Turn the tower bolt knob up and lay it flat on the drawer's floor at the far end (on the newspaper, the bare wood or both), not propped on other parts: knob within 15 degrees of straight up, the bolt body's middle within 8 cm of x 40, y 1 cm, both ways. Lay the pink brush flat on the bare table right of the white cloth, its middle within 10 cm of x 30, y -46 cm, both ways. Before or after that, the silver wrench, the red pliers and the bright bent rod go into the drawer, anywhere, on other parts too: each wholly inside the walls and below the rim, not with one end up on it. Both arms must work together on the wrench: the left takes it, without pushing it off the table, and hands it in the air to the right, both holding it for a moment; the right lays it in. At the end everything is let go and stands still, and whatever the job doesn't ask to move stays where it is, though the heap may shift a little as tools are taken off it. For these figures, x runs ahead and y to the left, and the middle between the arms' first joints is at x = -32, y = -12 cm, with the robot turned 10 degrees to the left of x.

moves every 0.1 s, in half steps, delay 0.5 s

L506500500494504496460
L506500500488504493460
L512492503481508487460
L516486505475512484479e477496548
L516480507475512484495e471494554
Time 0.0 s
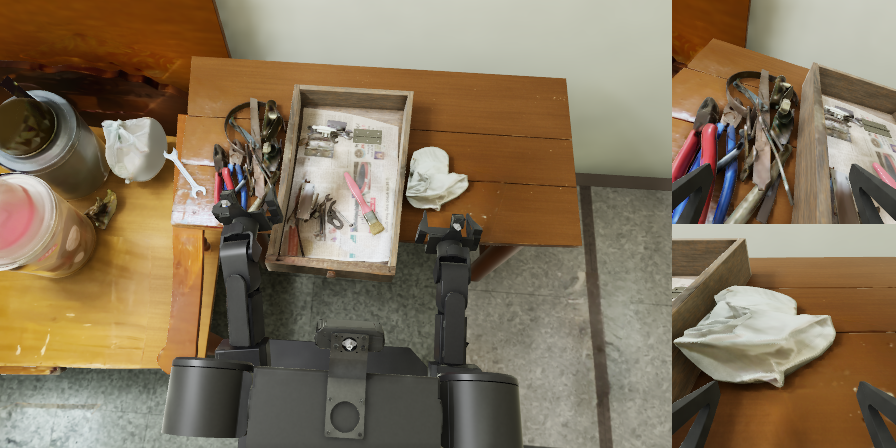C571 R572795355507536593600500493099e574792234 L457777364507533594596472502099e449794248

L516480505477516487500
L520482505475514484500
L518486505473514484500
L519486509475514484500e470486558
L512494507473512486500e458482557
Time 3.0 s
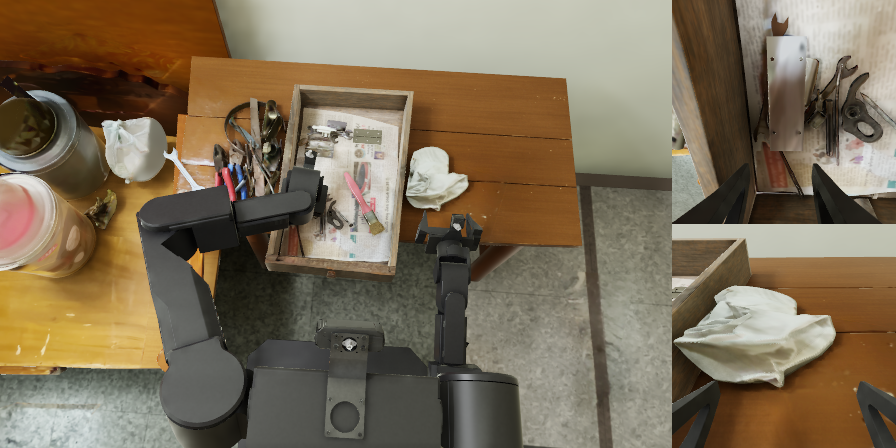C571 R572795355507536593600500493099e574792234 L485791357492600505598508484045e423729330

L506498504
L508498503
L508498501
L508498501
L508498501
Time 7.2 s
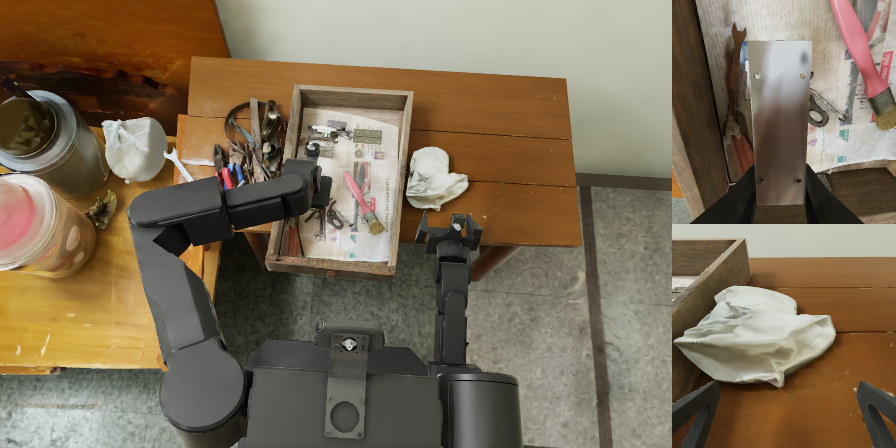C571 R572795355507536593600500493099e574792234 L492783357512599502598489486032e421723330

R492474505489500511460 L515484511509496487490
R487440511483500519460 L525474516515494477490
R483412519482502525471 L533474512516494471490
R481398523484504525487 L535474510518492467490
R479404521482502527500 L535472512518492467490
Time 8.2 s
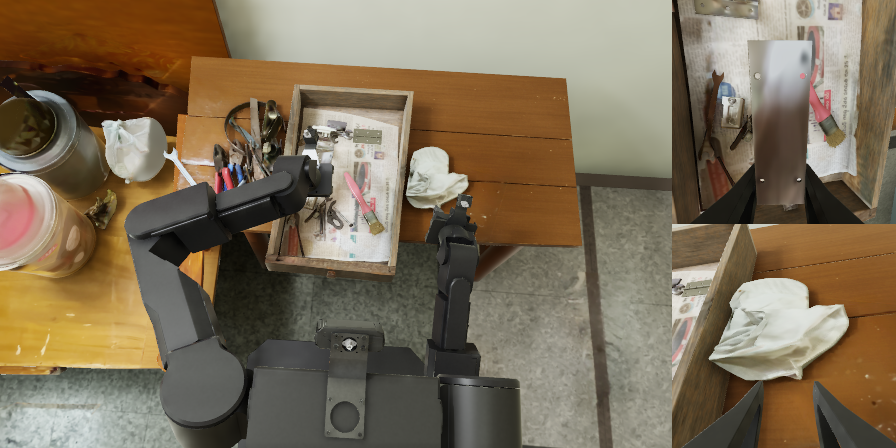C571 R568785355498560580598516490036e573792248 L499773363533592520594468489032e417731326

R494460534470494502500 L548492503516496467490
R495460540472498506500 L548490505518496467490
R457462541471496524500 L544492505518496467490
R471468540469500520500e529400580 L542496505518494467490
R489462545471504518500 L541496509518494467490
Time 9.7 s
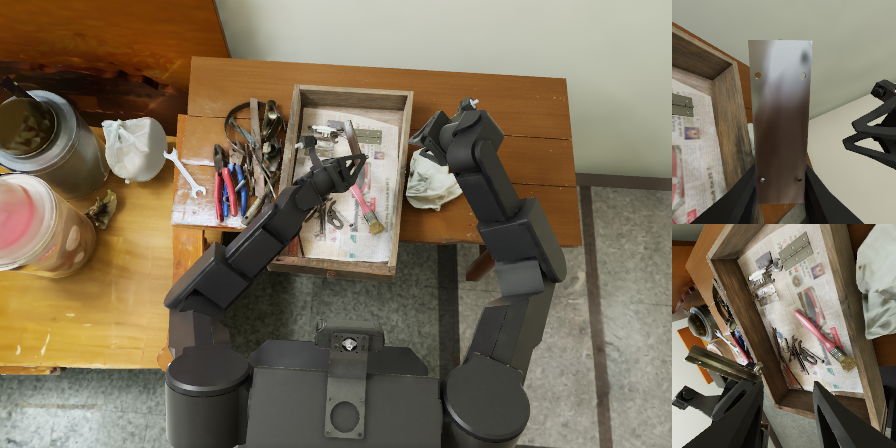C571 R546748377445580524567559455036e605739310 L519758376575515564545418466032e425771300

R482508503485502515500e496490506 L510514499
R480512503483502515500e496490506 L512506495
R492510507488502507500 L512506493
R492510507492502505500 L512506493
R484510503 L512504495
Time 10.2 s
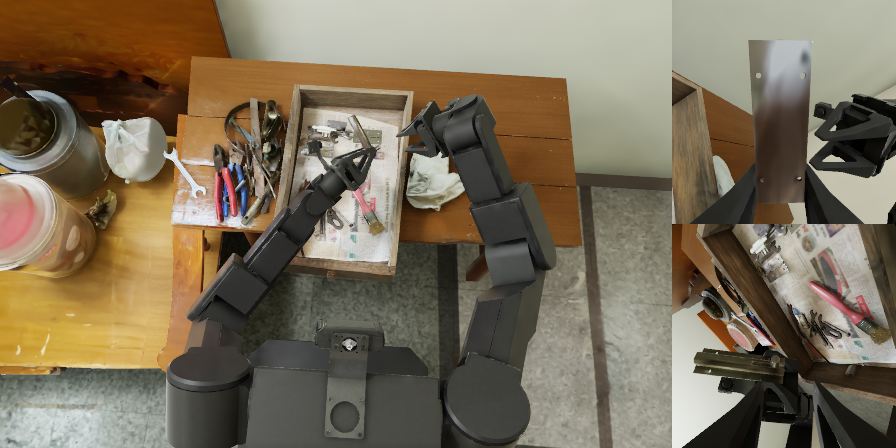C571 R540750379431573507555558440036e600736315 L524757380573490568529414457032e434778296

R480510499e500492504 L510504495
R482510499e504488502 L504504498
R502510502
R512498505
R508498503
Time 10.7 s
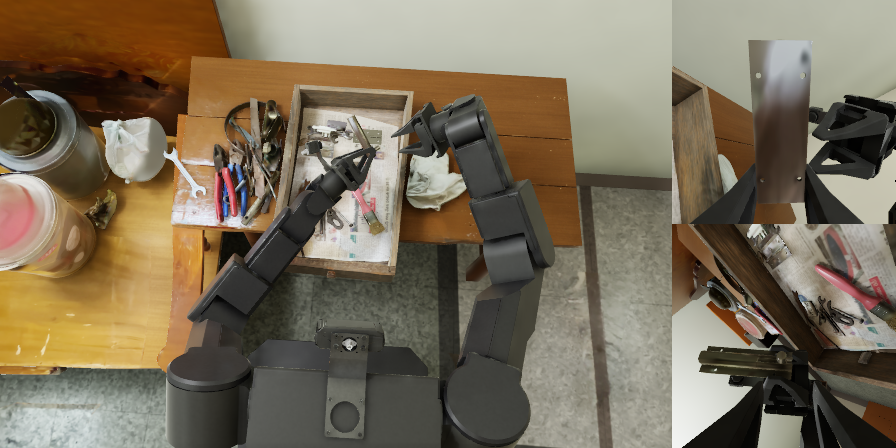C571 R537753380425566501549557434036e600735316 L525758380572491568529414458032e434778295

R506498504
R506498504
R506500504
hold
hold
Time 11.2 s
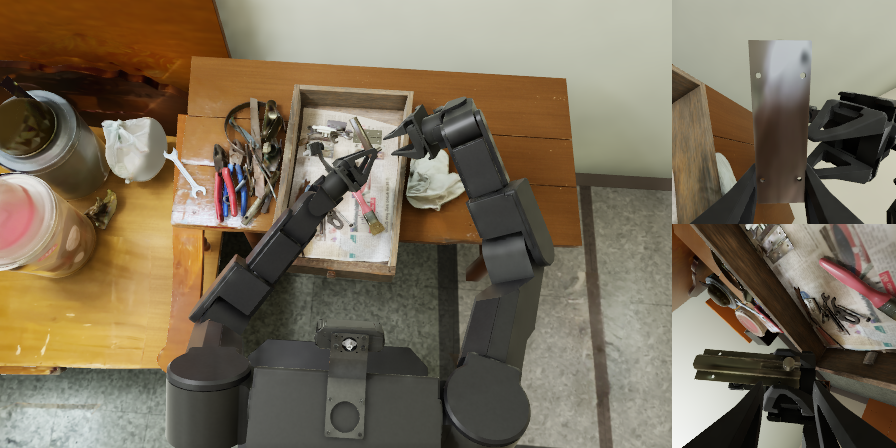C571 R533754379424565500549557434036e599734316 L526758379573491568529414458032e435779295

hold
hold
R492512501
R486522503502498502500
R476526500
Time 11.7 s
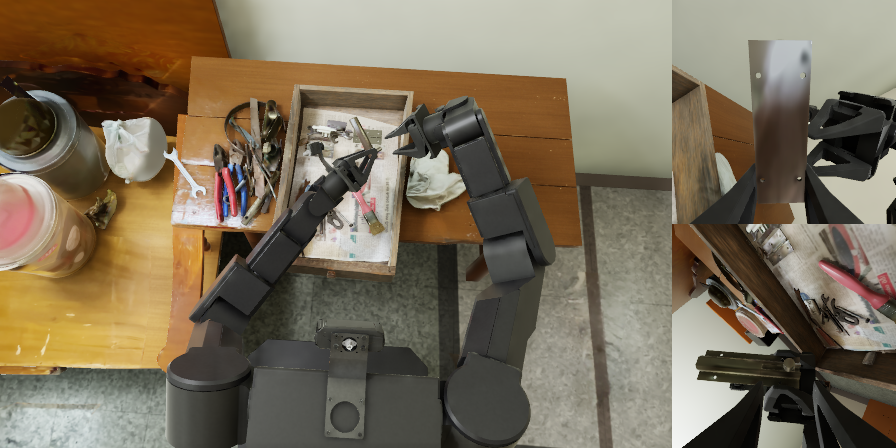C571 R534754380424566500549557434036e599734316 L526758379573491568529414458032e435779295

R472530496
R468526494e490506503
R474516496e494498504
R492514497
R494508502
R490510501
R484512499
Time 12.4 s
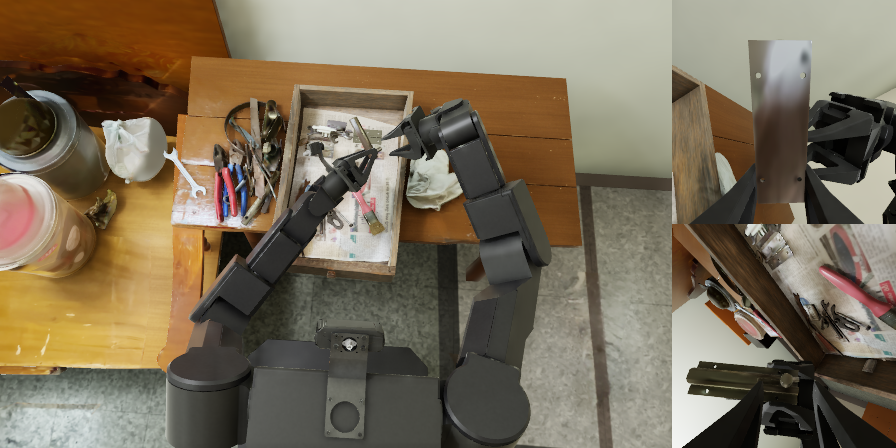C571 R531758381424565501549558435036e598736316 L526758379573491568529414458032e435779295

R484510499
R482508497
R486508497
R490508497
R490510497498500500465
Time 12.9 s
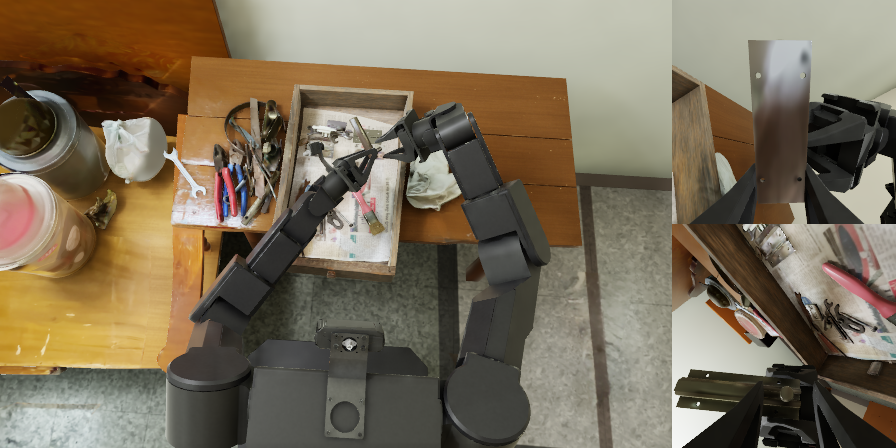C571 R529760380424565501549558435036e597736317 L526758379573491568529414458032e435779295

R490510497498500500465
R490506497498498500479
R494502498500500500492
R494500500500500500492
R494500498500498500492
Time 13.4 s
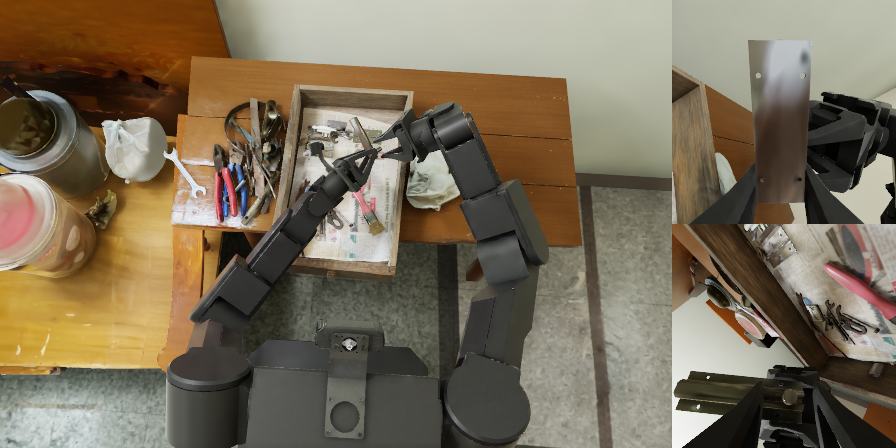C571 R528760381424565501549558435029e597736317 L526758379573491568529414458032e435779295

R494500498
R496500500
hold
hold
hold
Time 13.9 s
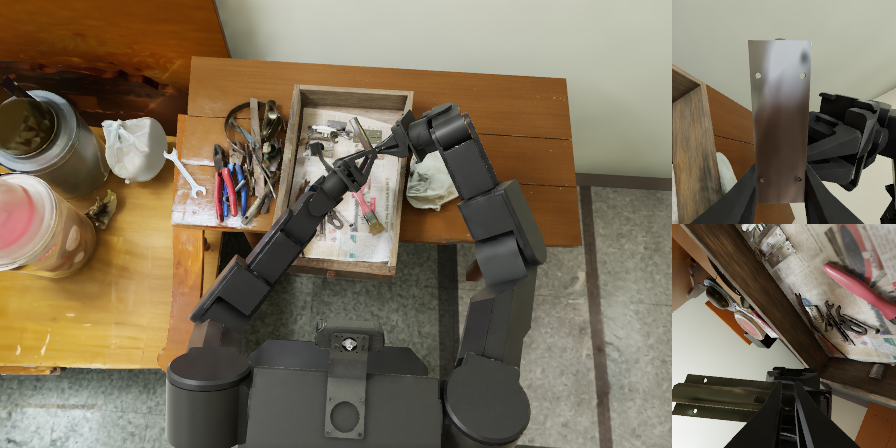C571 R528761381424565501549558435009e596737317 L526758379572491568529414459032e435779295

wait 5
L500498500500500500521
L500498500500500500521
L500498500502500500520
R508498501
R514498503
R512498503
R512498503
R510500501 L483502487
R506498502 L468504472
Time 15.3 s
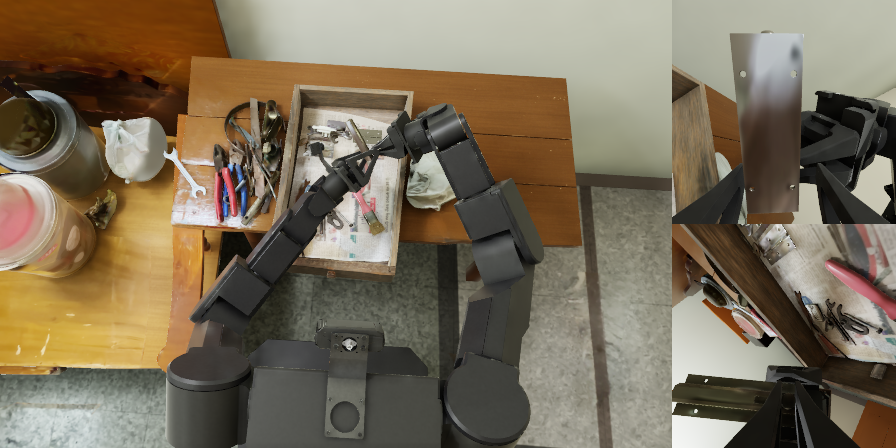C571 R526762380424565499550557435009e595737318 L526758379573491568528414458051e435779295

R503502508506500496492 L445508459496498502500
R503506514509500491492 L421516461492496507500
R503510512507500492492 L428506471494496504500
R501514518513498483492 L429504489491496509481
R502518528521496477492 L426510501481494515481
R497510522519494481492 L428506507485494515489
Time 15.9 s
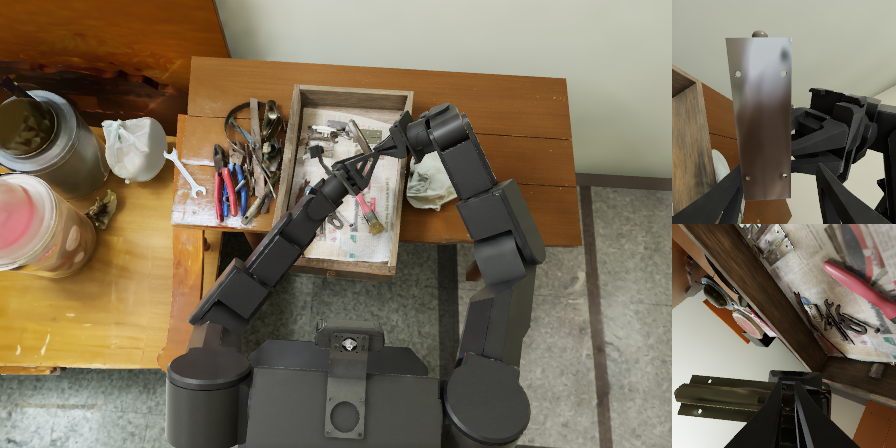C571 R527762380425566500550557435009e596737317 L524758376573491568528414458051e433779293

R498508526519496481492 L428498507487494513500e459486491
R496512532523496476492 L426504507483494515500e461484492
R492508525517494481492 L430498509489494513500
R487508523517494481492 L426502509487494515500
R494510530521496477492 L425504511481492517500
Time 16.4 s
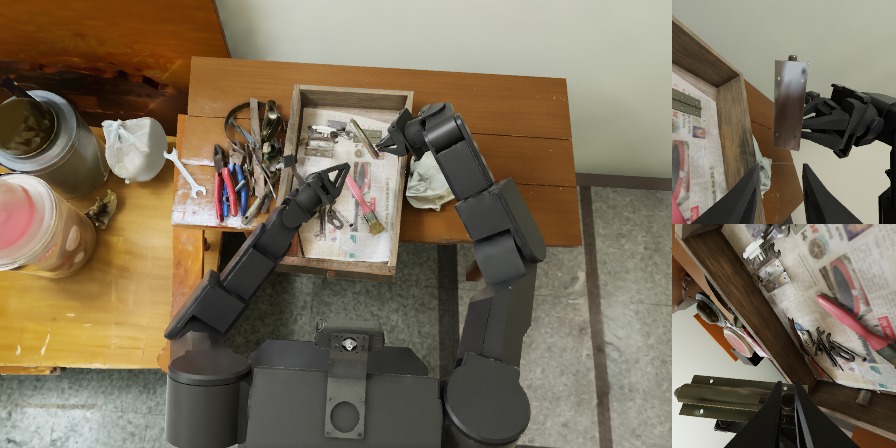C571 R529766385434575509558558443009e595735318 L507763372570508571539412472031e421778286

R492508525517494481492 L431494510487494515500
R490510527517494481492 L429492513489494515500
R494510532523496476492 L424502509481494517500
R492510525517496481492 L431500510485494515500
R489510523517494481492 L427494515489492515500e464468508
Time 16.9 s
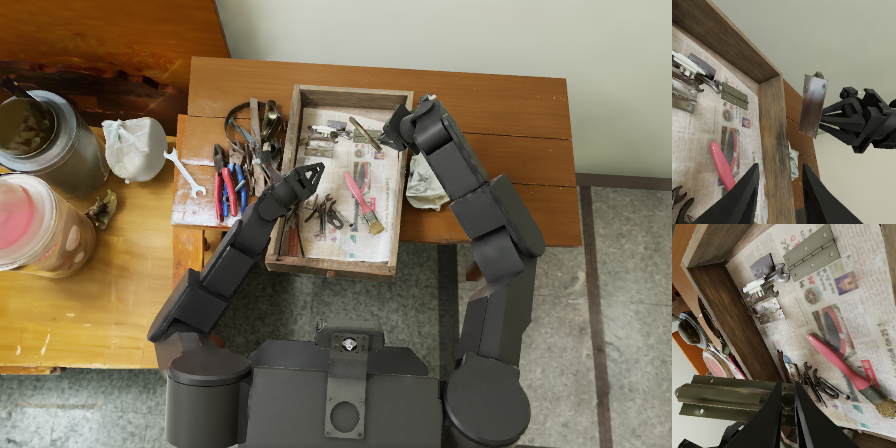C571 R531770392447583520569555453009e593734320 L494767373565527571549414488031e414775286

R494510532523494476492 L427504511481494515500e464464508
R492508525517494481492 L431504510485494515500
R492508525517496481492 L421498517487490517500
R494508532523496476492 L417512513479490519500
R490508527517494483492 L425512515483492517500
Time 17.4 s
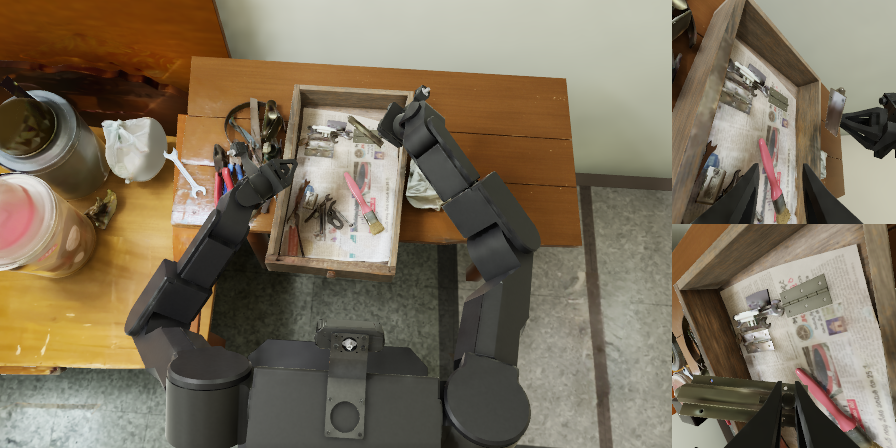C571 R532774398461587532579549463009e591733321 L479768375557546568560420503031e405767288

R490512525517494481492 L425512515483492517500
R496514532521496477492 L420522509477492520500
R491514523515496481492 L427516511481492517500
R491516523517496481492 L419512513481492517500
R494516528521494477492 L418518509477492520500
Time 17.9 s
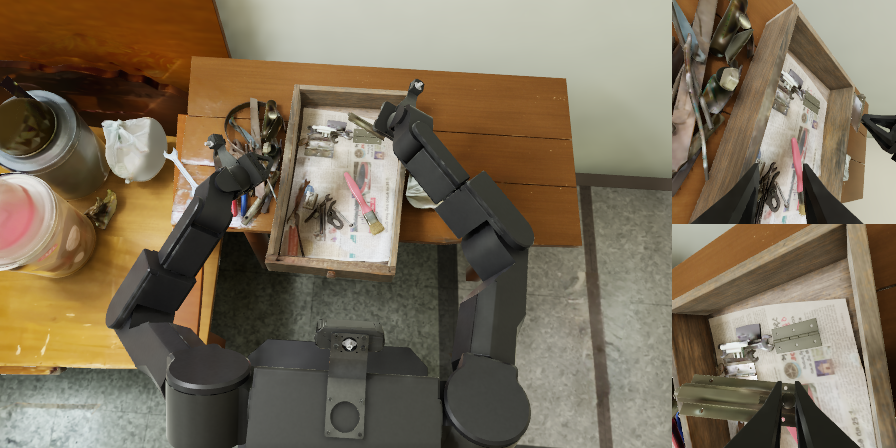C571 R534777405476586546588539473009e587733323 L464769377548562562568429518031e398759291

R493522520515496481492 L421516511481490519500
R491522521515496479492 L417512513483490519500
R492522527519496477492 L414518508477492520500e483454511
R491524519515496481492 L416516507481490517500e485462509
R493532520513496481492 L414512510481488515500
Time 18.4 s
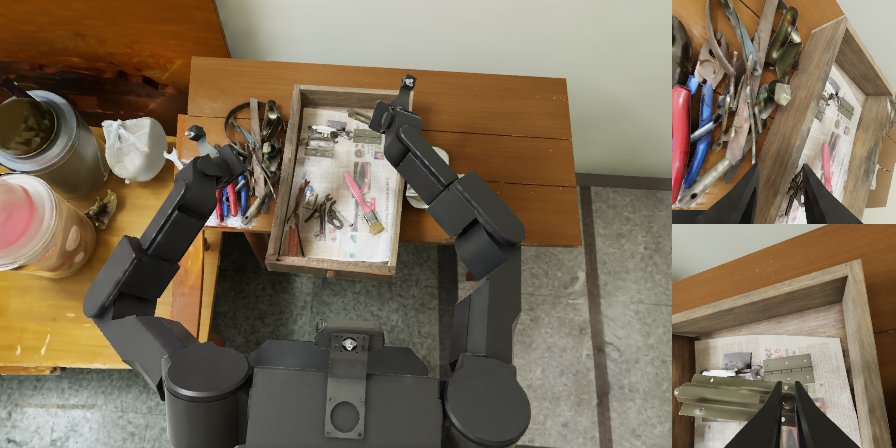C571 R535779412489579560594527481009e583733324 L451772378538577552575442531031e392748295

R498536528517496477492 L412516506475490520500
R497534522513498481492 L416512509481488519500
R493550522509498485492 L414510510483488517500
R498562530509498485492 L412518504477490518500
R502564526505502488492 L416516505481488517500
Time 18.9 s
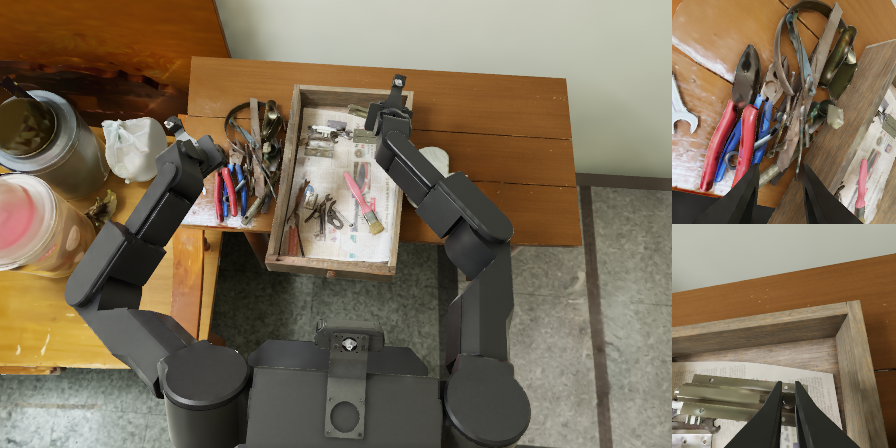C571 R536782419500570572598514486009e577734325 L436775380525588540580458542031e389738299

R505560508499504492492 L422530505481486519500
R510552499498504494492 L432556498477490520500
R506532500 L452548499483492513500
R498522498 L482552499487492509500
R488516499 L498562500488496507500
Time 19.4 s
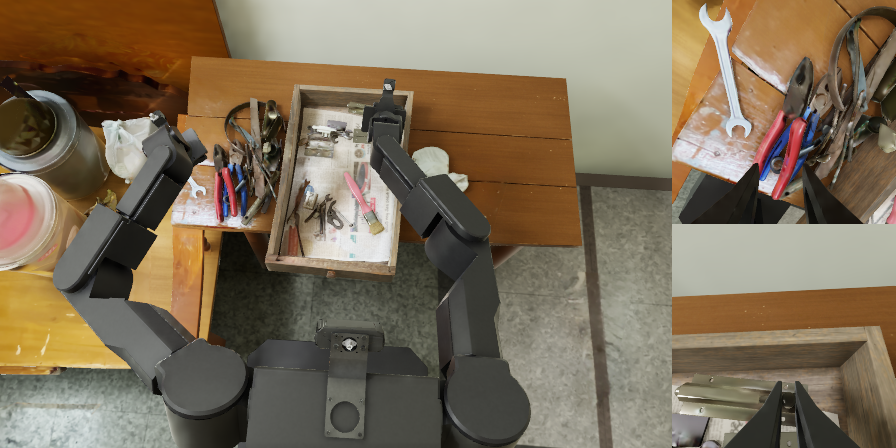C571 R535791427506559580600503490009e567736326 L422778382511596525583477552031e388729303

R488516499 L500578500485496509500
R488512499 L494572494488496507500e525518518
R490510499 L489566491494496504500
R492508497500500500516 L487540489
R496506496500500500516 L491522491
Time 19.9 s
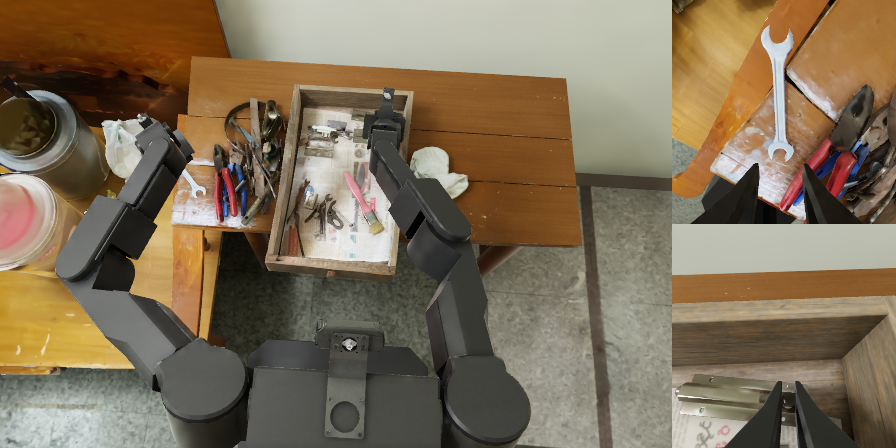C571 R538801427510560580599499488009e559738326 L411787383499599513581493559031e391727307

R494504496498500500514 L498508496
R494506496 L500506498
R494504498 L500506498
R494504498 L498506498
R492504499 L498506498
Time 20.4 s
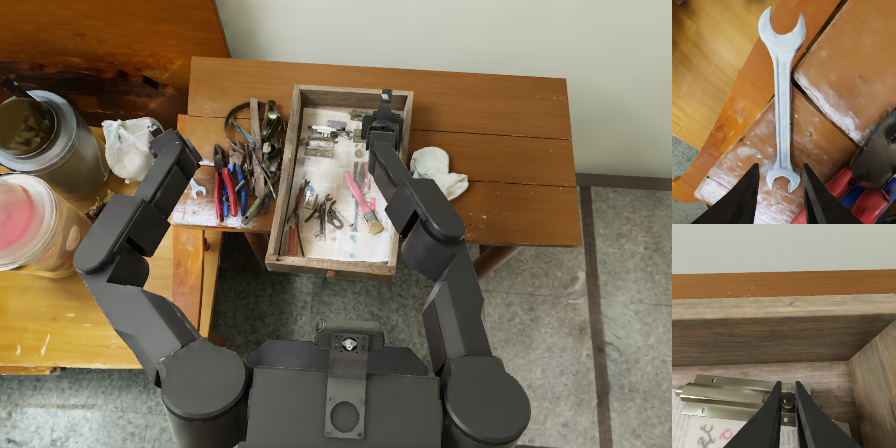C571 R537802428509559580599499489016e557738327 L411799383495600508580499560031e396731311

R489482491 L498504498
R491460483e561516490 L500504498
R487436481504494504500e581514489
R488438477504496506500
R485442479504492504500
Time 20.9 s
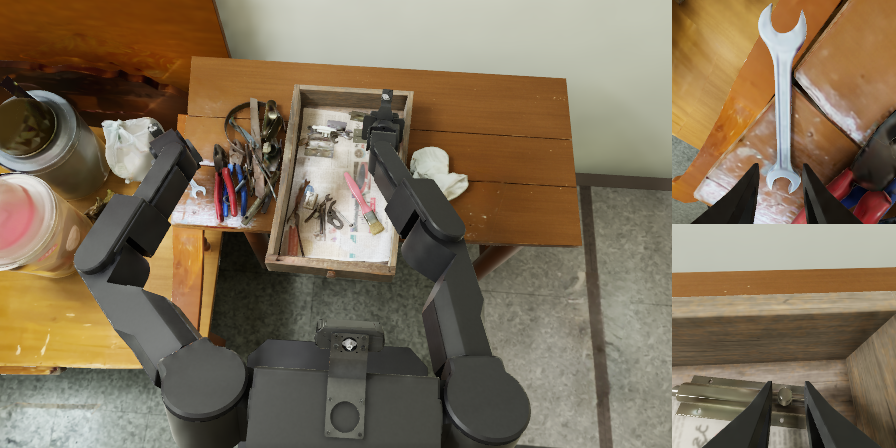C571 R537802428510559580599499489023e558738326 L411800383495600508580499560031e396731311

R483452483502492502500
R491466491
R497472492
R504472494
R506470496
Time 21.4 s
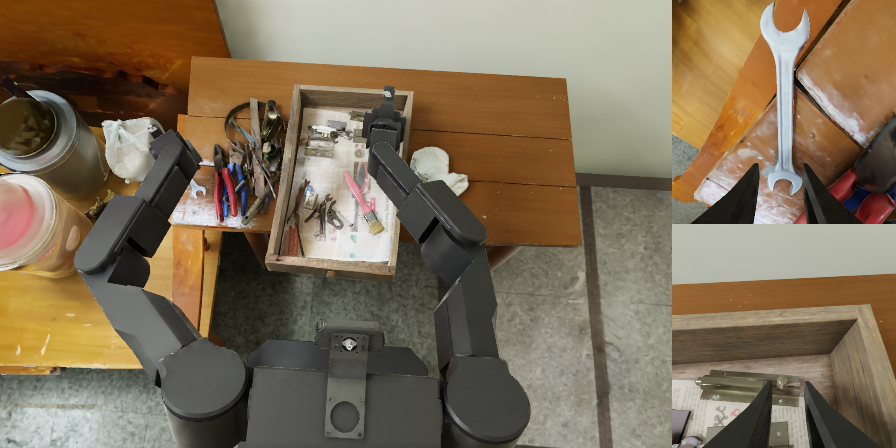C571 R537793423511560579599500486023e568739325 L411800382495600508580500560031e396731311

R506470500
R504470500
R506470500
R506472500
R506476502
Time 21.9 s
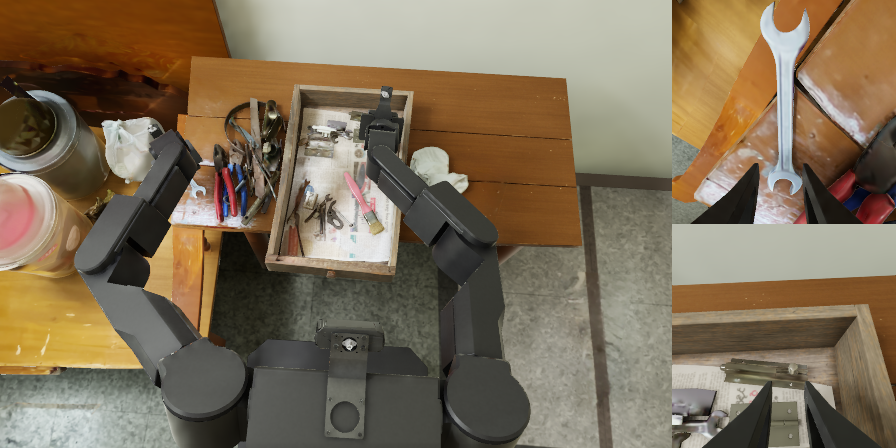C571 R534788419508561578599501489023e573739324 L411800382495600508580500560031e396731311

R506482504
R508486503
R510488503
R510488503
R508492503
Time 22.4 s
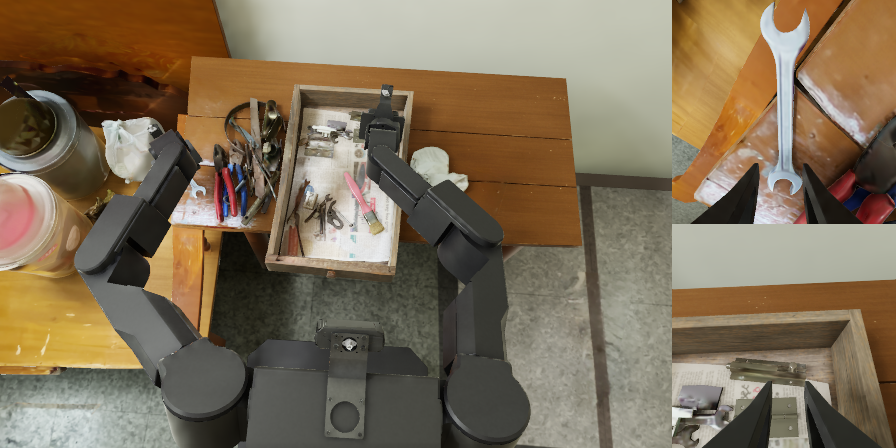C571 R534784418508561579599501489023e575738324 L411800382495600508580500560031e396731311

R502496502
hold
hold
L502516500
L506532502498498498500
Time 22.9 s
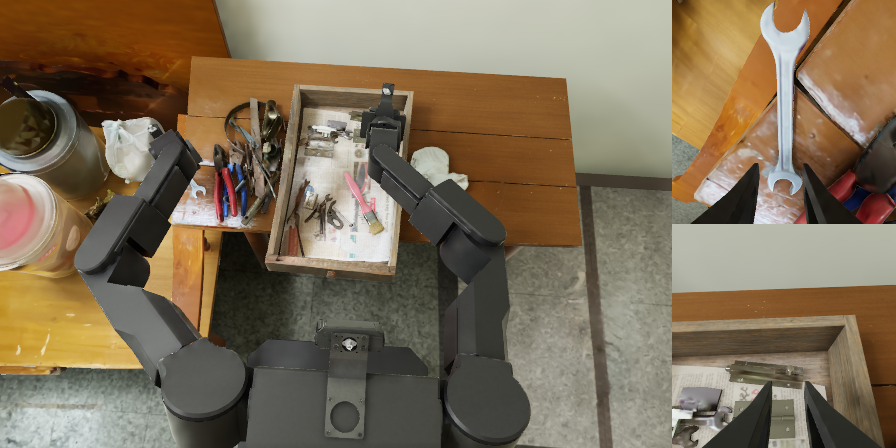C571 R535783418509560579599500489023e576737324 L411800382495600508580500560031e396731311

L506544498
L506542500
L500530500
L498526498
L502516502
L502516498
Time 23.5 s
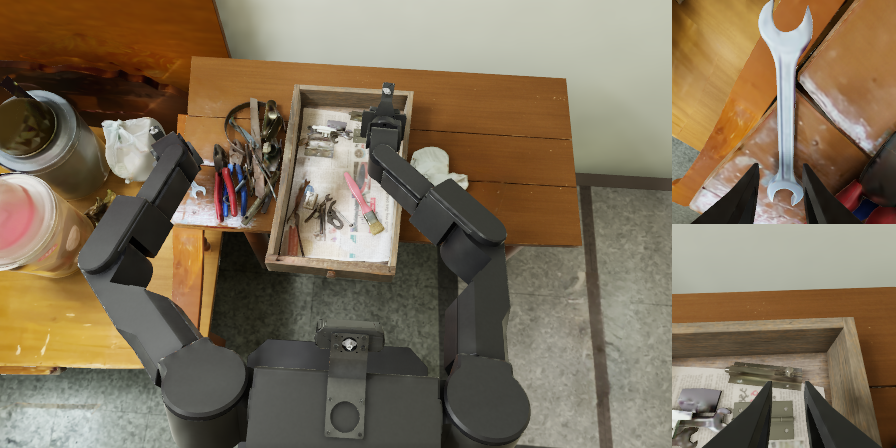C571 R535782419509560580599500489023e576737325 L411805383494600507580501560031e397733311

L504516496498498500469
L504516496498500500468
L510514495500502498480e504510498
L500500500500500500500
L500500500500500500500
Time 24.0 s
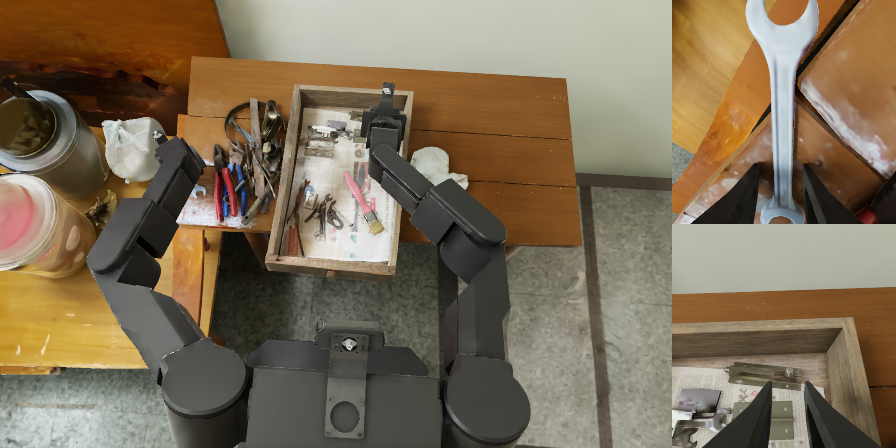C571 R535782419509560580599500489023e576737325 L411809383494600507580500561031e399736312

hold
L504500502500500498514
R501496492500498506517 L504484500
R505494484499496512517 L502468500500500500496
R510494473495494520511 L500440504502502500489
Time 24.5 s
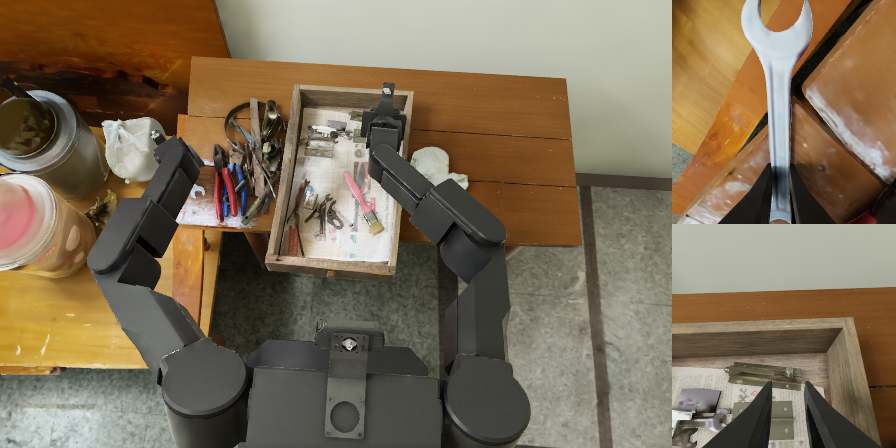C571 R535782419509560580599500489023e577737324 L410809383494600508578500562012e399736312

R510496469494494524500 L501412510504502502494
R506502464494494524500 L489398513506502504500
R498506474493496516500 L489430511506502502500
R498502472493494520500 L506442504508504497500
R500494466494492528500 L522438495505504492500
R514496467495494522500 L518440497505506492500
